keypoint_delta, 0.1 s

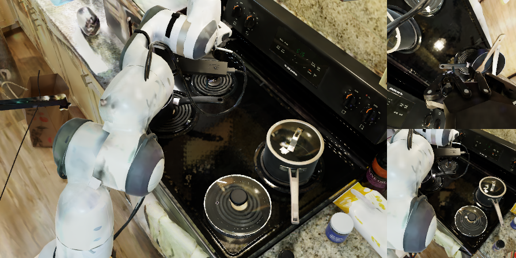R 14 939 926, -4 100 8, -100 -4 8, 47. Camera 1181, 0 78 62, 100 0 0

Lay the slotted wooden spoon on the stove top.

R426513539513499498503504489
